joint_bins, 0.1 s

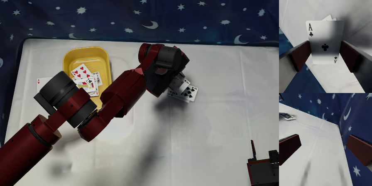R joints 57 -91 -66 -116 64 27 -75, 319 -421 99, 94 1 -35, 12 -95 29, 92. L joints -18 135 100 -43 135 47 116, 534 -131 76, 14 -37 -92, -69 63 -35, 55. Camera 37 -20 1186, 38 1 -93, 3 -100 0

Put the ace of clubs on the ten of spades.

128 128 128 128 128 128 128 254 142 127 136 146 135 132 119 143
